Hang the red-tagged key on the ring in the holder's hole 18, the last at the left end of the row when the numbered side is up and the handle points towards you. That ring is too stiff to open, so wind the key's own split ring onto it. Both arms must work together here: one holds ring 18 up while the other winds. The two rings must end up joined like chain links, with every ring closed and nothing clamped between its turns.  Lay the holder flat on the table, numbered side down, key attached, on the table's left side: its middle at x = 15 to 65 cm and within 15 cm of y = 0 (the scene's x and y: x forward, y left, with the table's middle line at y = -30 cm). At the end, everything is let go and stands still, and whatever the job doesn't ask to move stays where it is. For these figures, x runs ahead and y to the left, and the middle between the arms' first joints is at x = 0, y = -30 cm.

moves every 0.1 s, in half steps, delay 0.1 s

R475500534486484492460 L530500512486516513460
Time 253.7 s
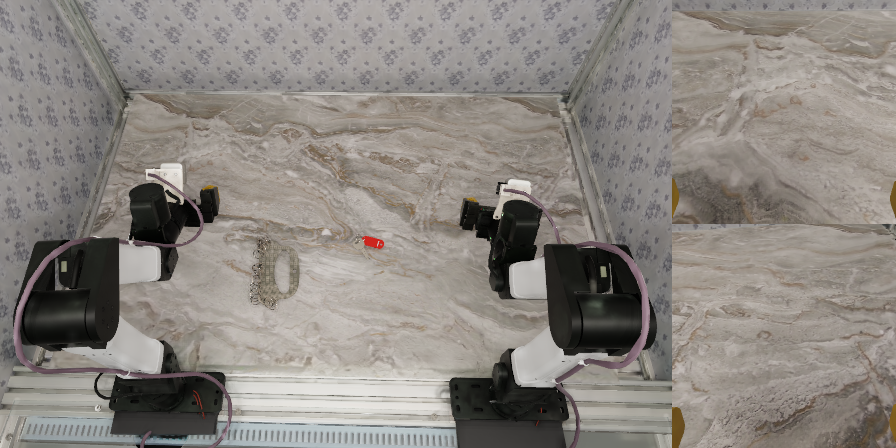C561 R580716382513544589599500485093 L418712390500543590600501499093

R450498566471468482460 L559502525471530528460
R430490587463454475460 L587492529463546539460
R413492580455446473472 L596482525461554547468
R408508548446442473480 L590494494454556550477
R409518525442440473494 L586504472451558553492
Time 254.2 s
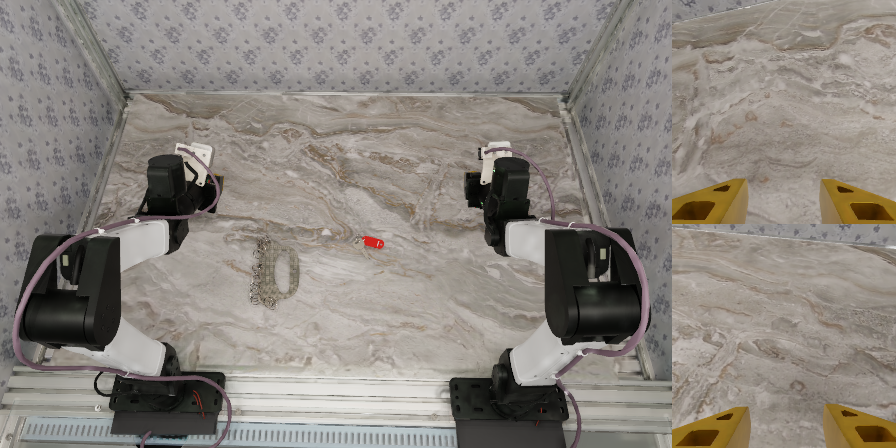C561 R571710398503553585599489504030 L432709396511555583596515477027

R410514503442438473500 L581504451450560555500
R410508490444438474500 L577500437451562553500
R410504474446436478500 L567496423451564553500
R411500463447436480500 L561496413452566554500
R414502449449436481500 L552496401453568552500
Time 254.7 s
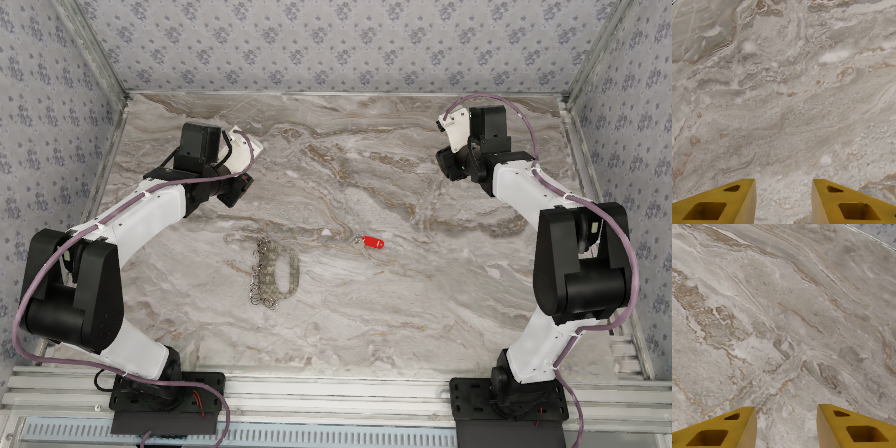C561 R555704405485573567589480541027 L450703391520576561573530439023

R417500439450436484500 L545496392456570551500
R418504428452436488500 L535502385457572550500
R421506423454436489500 L528504381458572548500
R424514418455436491500 L522512380459574546500
R427518417455436494500 L516516379460574544500
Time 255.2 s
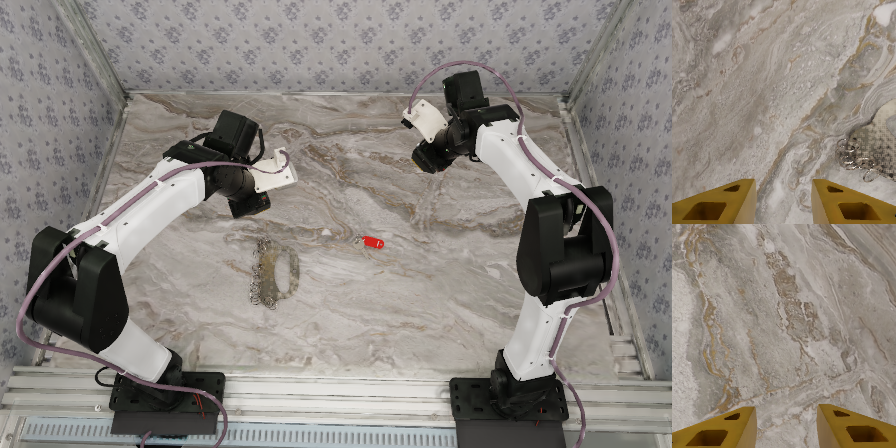C561 R538700399472588539563486576027 L462701372519593532527527408023

R430520414456436497500 L509522379461576543500
R433520414458438498500 L505522382461576543500
R435518410459440500500 L499520385460576540500
R436516408460440503500 L494518390460576540500
R439518407459442505500 L488516393458576539500
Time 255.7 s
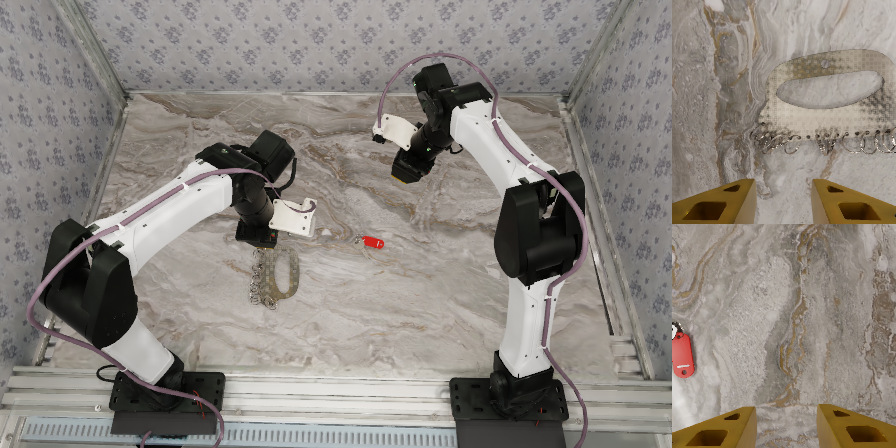C561 R526702389465593512532500595027 L467706353507599508479509403023

R441518407458442507500 L485514394457576538500
R442526405457444508500 L482514399457578538500
R443530403457446508500 L481512401455578537500
R443546403456446510500 L482516408456578535500
R443558408455446512500 L482520415455578532500
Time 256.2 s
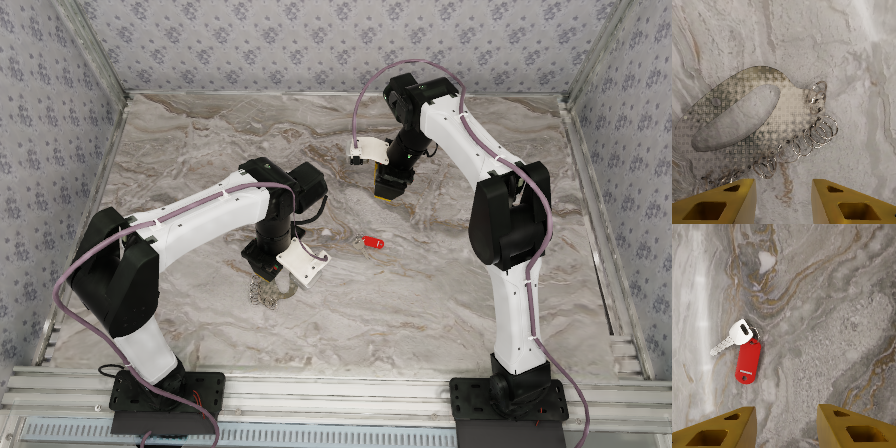C561 R514708379463592484500517599027 L469712338488599488438483423023

R461544424462462511500 L480508437465558527500
R480520444471476507500 L476494457475536521500
R494496456479488505500 L472482471482518516500
R497488464482494504500 L474480477486512513500
R498490467483496502500 L474480477488510514500
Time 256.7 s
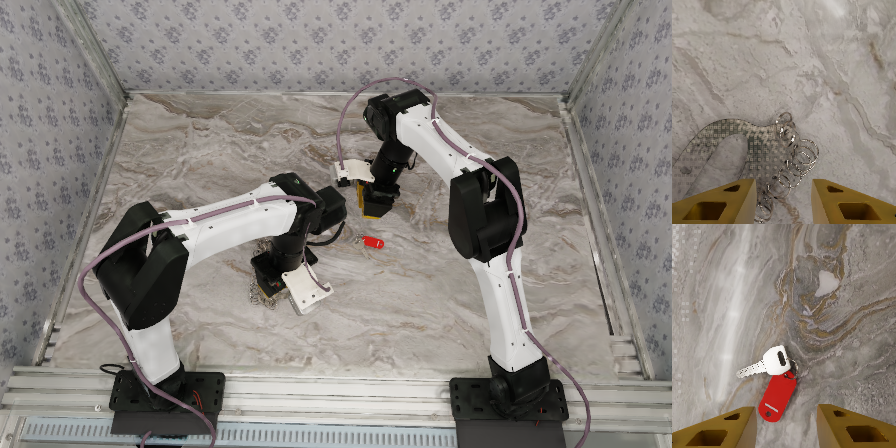C561 R510714373464588470484525595027 L469715333479596483424473441023

R498490467483498502500 L474480477488508514500
R500492470484498500500 L474484477488506514500
R500496475487498500500 L476488478489504512500
R501500482489498499500 L480492482492502511500
R502504488492500498500 L484494487493500508500
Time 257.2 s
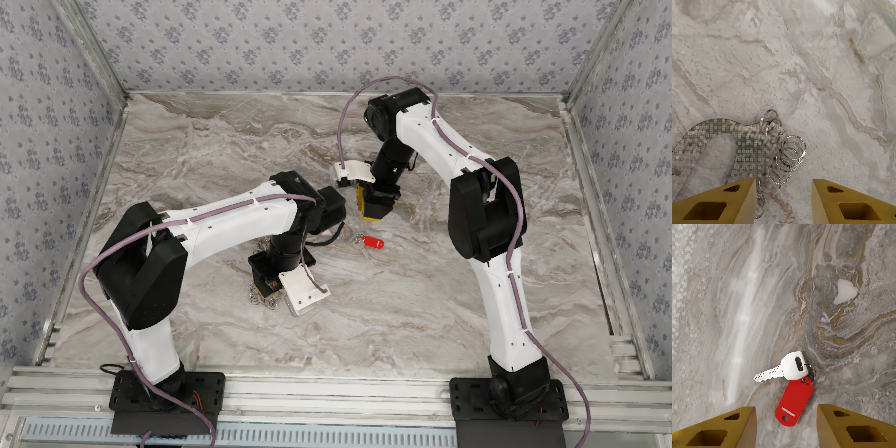C561 R509712371463586466483530594027 L467713331476595480423469444023

R501504494 L490498493497500505500
L496498495
L498500499
hold
hold
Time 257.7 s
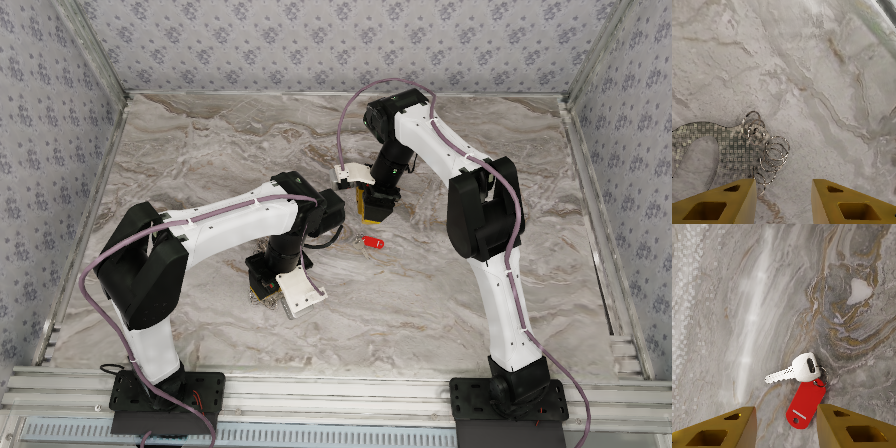C561 R509713369463585463482533593027 L466713330473594478424465445023

hold
R502520505500498500500 L504520502
R502540508497496501500 L505538503
R501556510495492502500 L505554503500502500500
R501562514494492503500 L509564505
R500542516499492506500 L512552507503502495500
R502530517501494507500 L515548510507502492500
R501522514503494506500 L513544509507502492500
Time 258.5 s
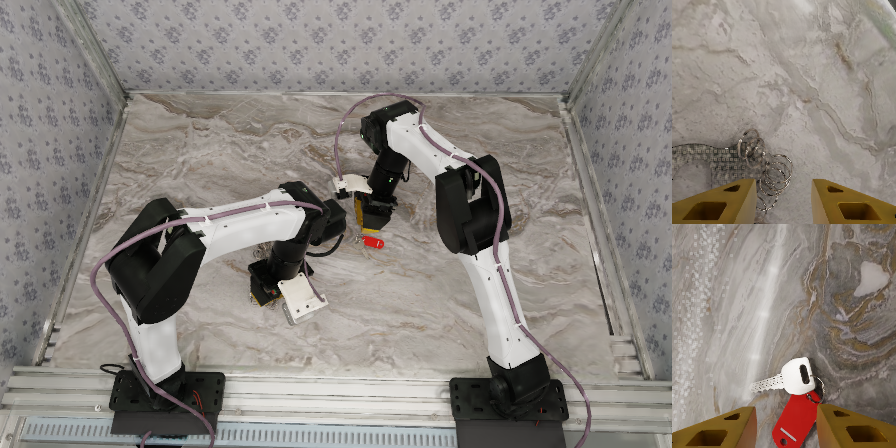C561 R509723369466583456479540589027 L465719329470592476425462446023

R500524516502496505500 L511544508504502493500
R502526513500496504500 L511540508504502493500
R502520513 L511532508504502493500
R504516509500496504500 L510528507504502493500
R504512509 L509528505503502495500
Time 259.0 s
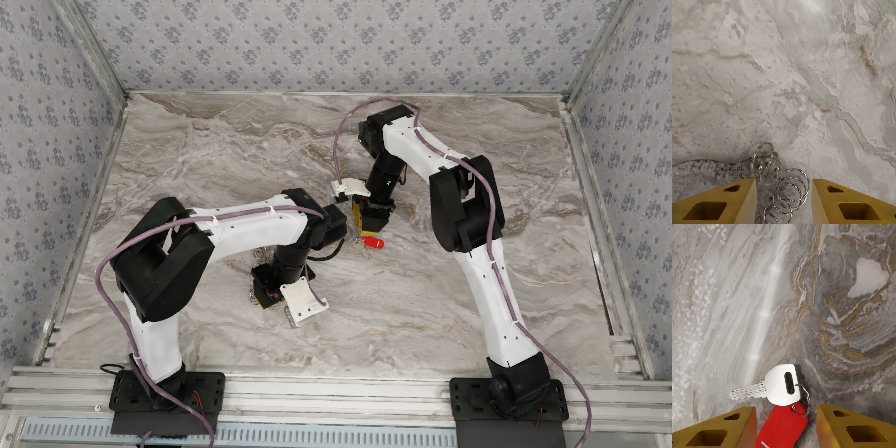C561 R509727370466582454476540588027 L466724330471593477424463446023

R505512507500496504500 L507526504
R505514503496496503500 L505528503
R506516501496496503500 L504528502503504495500
R507510499 L504526502503504495500
R509504496 L505520503
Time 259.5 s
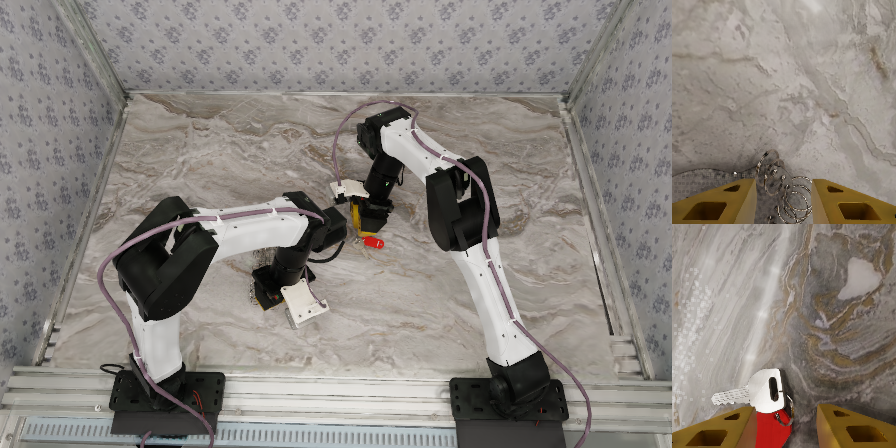C561 R508731371466581453473540588027 L466726329471593477424463447023

R508500498 L509516505503502495500
R508500498 L507516504
R508500498 L507516504
R508500498 L507516504
R508500498 L505512503
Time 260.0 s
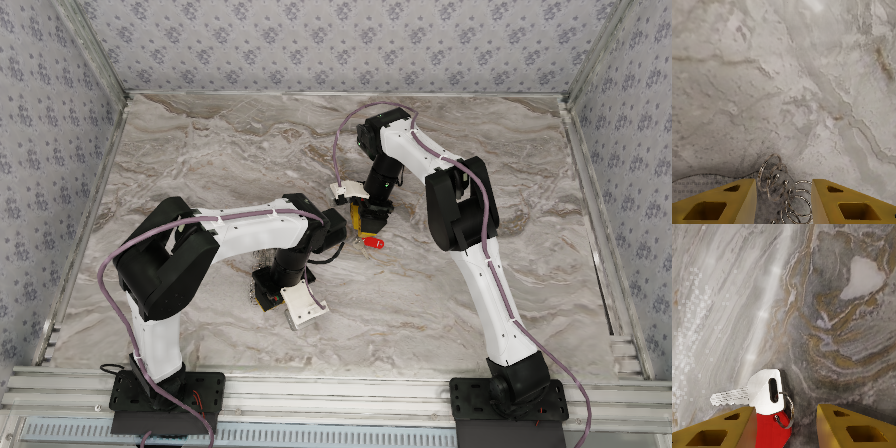C561 R508730371466581452472540587027 L466728330472593478423464447023

R507500499 L504508502
R507500499 L501504503
R504500500
R501502498
hold
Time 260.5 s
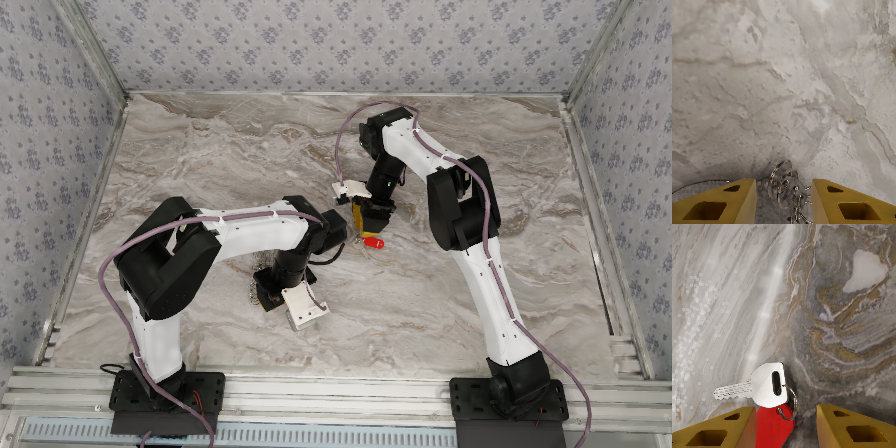C561 R509730371466581452472541587027 L467729330473594479422466447023

hold
R501508498 L498504499
R502512496497500501500 L498510499501500503500
R501516494 L498512499
R502520492 L500514500
R502520492 L501510498
R501516498 L503510499
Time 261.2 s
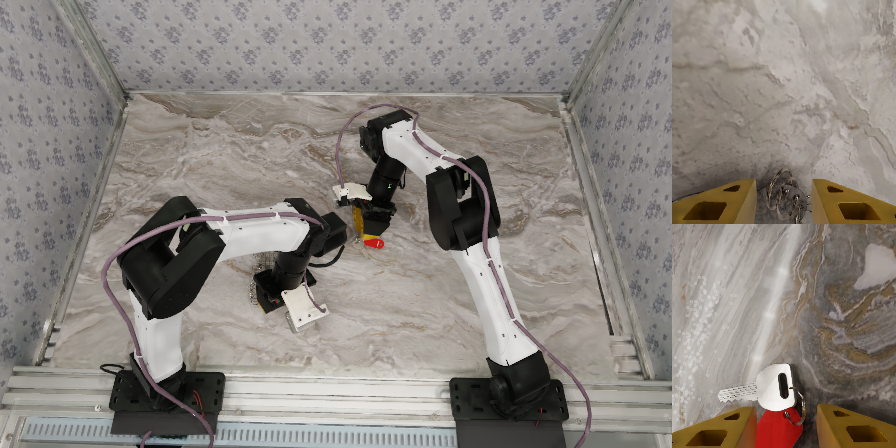C561 R509731369466579449473543586027 L466730330472594479422465448023

R497512505 L502506501
R496510507505498503500 L502504501
R496510507506498501500
R496510507506498501500
R496510507506498501500
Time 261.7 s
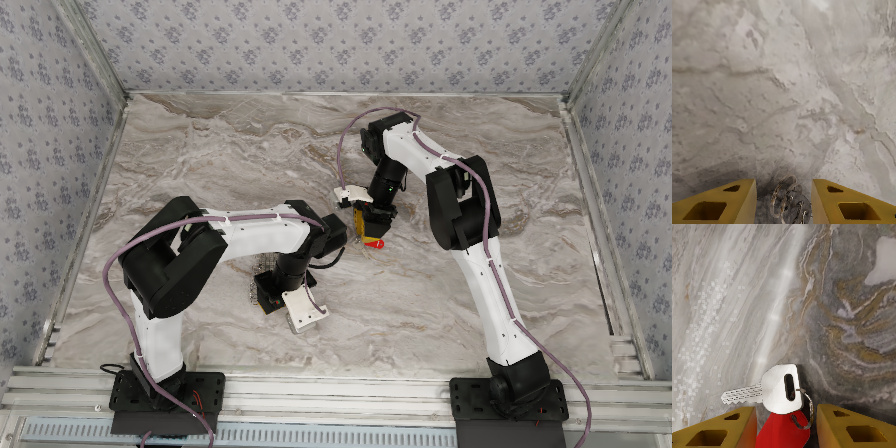C561 R510732368465578448473544585027 L466731330472594479422465448023

R496510507506498501500
R498510508506498501500
R500510509506498501500
R500510509507498499500
R500510509507498499500
R498506508507500499494 L501500498500500500494
R497504510507500499494 L501500498500500500494
R498502508505500498487 L501500498500500500489
